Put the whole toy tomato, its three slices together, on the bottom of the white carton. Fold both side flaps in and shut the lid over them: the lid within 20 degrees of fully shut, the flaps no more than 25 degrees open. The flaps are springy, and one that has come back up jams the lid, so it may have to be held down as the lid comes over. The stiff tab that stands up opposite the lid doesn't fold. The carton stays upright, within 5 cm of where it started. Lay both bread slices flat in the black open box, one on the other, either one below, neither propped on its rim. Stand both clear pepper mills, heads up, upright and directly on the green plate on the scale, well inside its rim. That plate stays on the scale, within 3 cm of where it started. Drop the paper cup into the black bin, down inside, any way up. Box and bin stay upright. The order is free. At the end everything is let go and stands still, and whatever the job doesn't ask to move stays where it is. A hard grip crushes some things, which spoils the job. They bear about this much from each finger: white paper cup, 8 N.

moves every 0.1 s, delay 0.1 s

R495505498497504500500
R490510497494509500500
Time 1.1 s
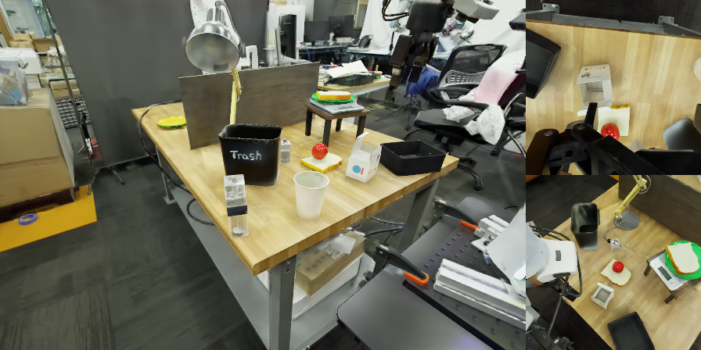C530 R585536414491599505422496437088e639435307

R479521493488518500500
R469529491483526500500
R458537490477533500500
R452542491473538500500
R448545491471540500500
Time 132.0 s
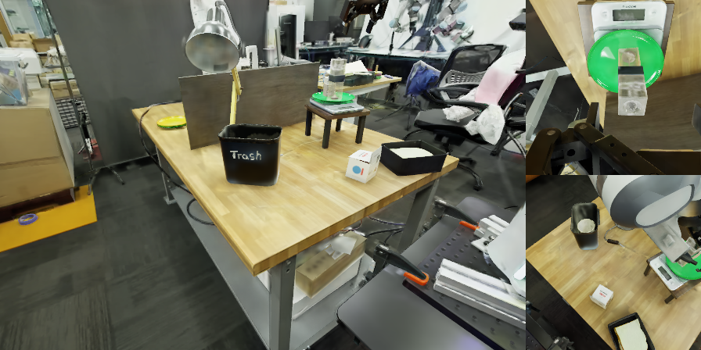C530 R580510505492592537404503472086e607438363

done
